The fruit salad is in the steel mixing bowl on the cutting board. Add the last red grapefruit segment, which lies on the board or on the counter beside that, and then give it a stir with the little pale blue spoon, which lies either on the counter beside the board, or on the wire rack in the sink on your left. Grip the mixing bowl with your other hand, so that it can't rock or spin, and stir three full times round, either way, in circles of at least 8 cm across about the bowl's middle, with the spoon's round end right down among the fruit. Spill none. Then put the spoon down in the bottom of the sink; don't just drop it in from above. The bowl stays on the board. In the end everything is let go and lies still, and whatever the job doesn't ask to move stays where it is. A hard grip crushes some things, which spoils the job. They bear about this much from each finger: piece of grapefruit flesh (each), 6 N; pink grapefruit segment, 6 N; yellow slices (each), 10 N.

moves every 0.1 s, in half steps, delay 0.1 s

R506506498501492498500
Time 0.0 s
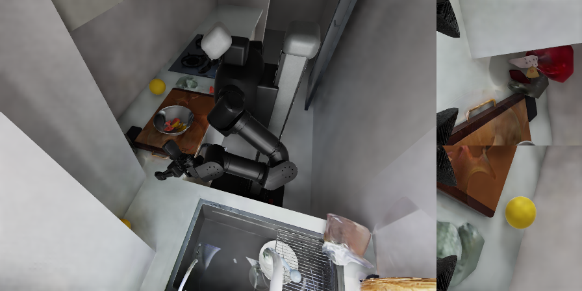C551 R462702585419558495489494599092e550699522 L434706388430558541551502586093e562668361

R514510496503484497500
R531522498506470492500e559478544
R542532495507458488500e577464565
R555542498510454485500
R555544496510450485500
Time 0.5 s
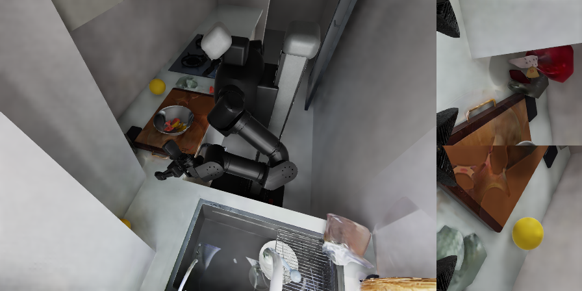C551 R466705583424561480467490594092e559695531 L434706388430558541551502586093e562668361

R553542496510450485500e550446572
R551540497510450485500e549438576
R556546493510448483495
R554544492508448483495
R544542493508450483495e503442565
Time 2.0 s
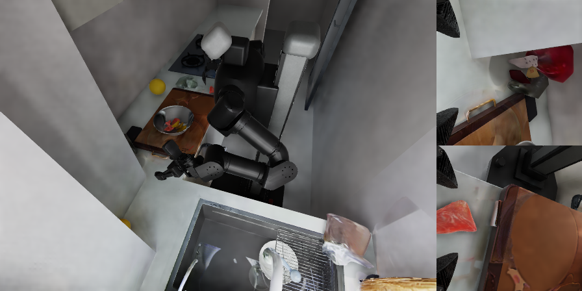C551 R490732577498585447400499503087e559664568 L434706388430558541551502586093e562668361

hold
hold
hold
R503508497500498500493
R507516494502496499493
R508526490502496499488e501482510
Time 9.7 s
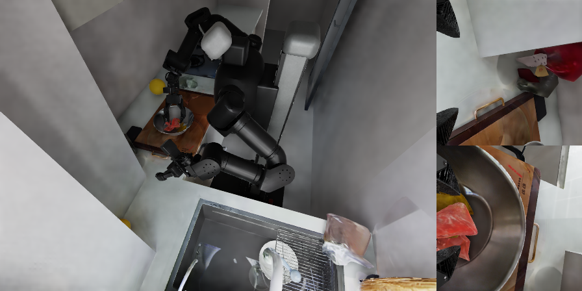C551 R437719471494584446401500512070e489614557 L436709387437567539553501585093e556668355

R500400531488550509488 L505502480463520462500e303482366
R505410542490552509492 L505502474460522459500
R518436561490552509489 L507504463457522453500e275328367
R524456576488552511492 L518506458450524443500e253282395
R537476592489554507489 L537510436450518445500e302310430
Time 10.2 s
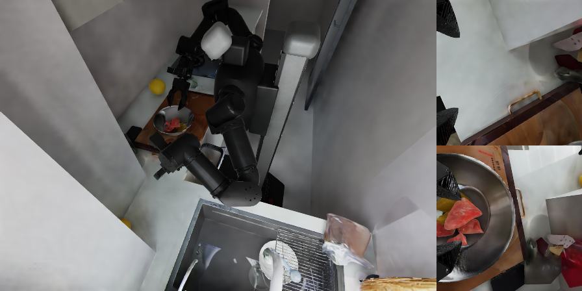C551 R438700483462578449417496556055e511609572 L440713384465589528565501576093e523659330

R540482595489554505492 L550514425454510452500e358356465
R534484582489546507491 L565518402470496471495e485424483
R529488569491540506494 L575522393485484491495
R518490545495526503495 L587514390492478502494
R511492526496516501500 L587506397495480503500
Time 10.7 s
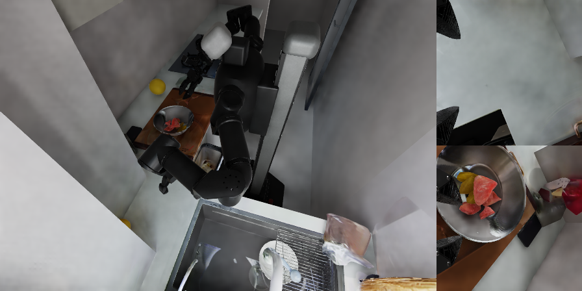C551 R446697504440572464447499585043e543621581 L454718362487599505564504577089e516636322

R504494514499508502500 L591502399495480503500
R501498504 L598500402494478502500e656382560
L589500423492460500500e610440556
L566500443493444504500
L540498463497440511500
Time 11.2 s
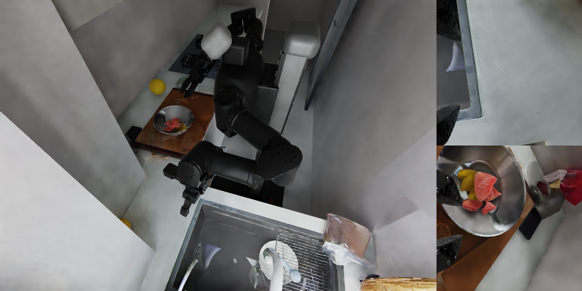C551 R447696506438571466452500588041e548624581 L475718340484599496541510591086e552625333

L535496466497438513500
L533494469497438513495e553496546
L537496468497438513495e556442547
L558500468497438505500
L560500476500438506500
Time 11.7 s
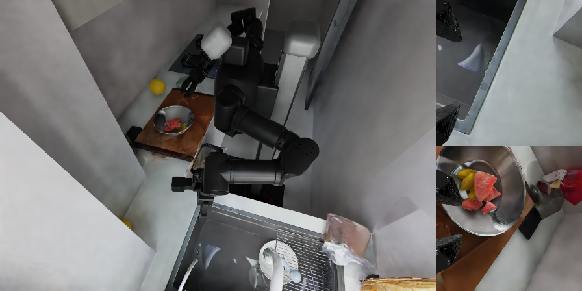C551 R447696506438571466452500588041e548624581 L482717333478596484491515598083e565631344

L556500477498438509500
L557502481496436509500
L577502480498446507500e547452583
L596502479497456505500e508312562
L627502473494464500495
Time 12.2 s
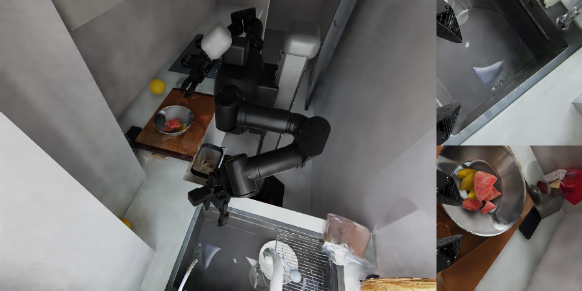C551 R447696506438571466452499588041e548624581 L498717325482594470437513577081e577622363

L655506482495468495495e417260530
L673506488496466493494e421336529
L668508495498466494500
L655510490497466497500
L651508483496466499500e485476512
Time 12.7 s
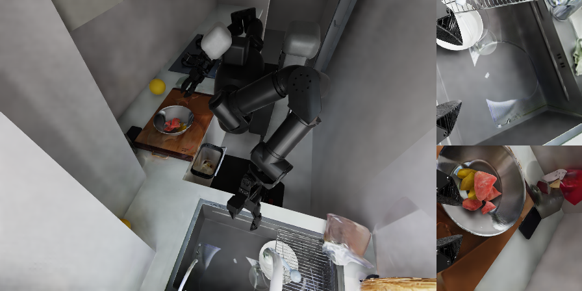C551 R447696506438571466452499588041e548624581 L531718320490592461418514555075e566581371

L642510475496468501500e494492502
L642514467496468499500
L632518453494466500494
L621520441494466502494e511530472
L612522429494470502494e502532452
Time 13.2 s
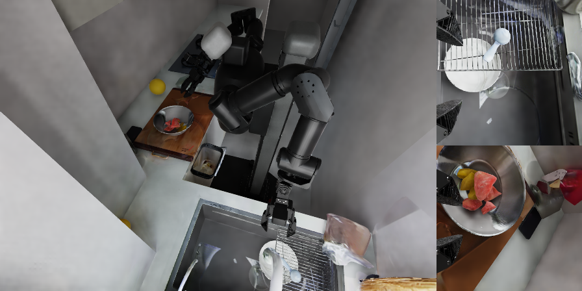C551 R447696506438571466452499588041e548624581 L565721310501590456405515528072e567582372

L608524424494472500500
L592522432494476502500
L576520443496480501500e496534453
L549514458498486501500e483520451
L531510475500494500500
